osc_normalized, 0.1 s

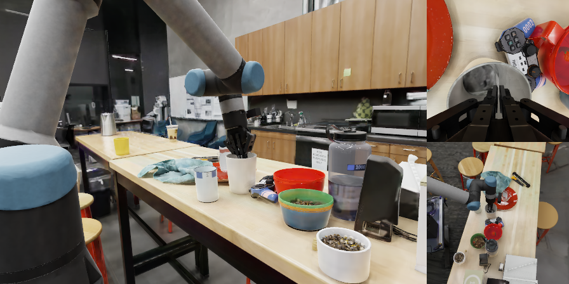R 577 22 104, -4 -22 -97, -18 -96 23, 3. Camera -105 -403 291, 77 61 -15, 62 -79 -5

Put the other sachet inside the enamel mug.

[0.001, 0.006, 0.032, 0.005, 0.000, 0.000, 1.00]
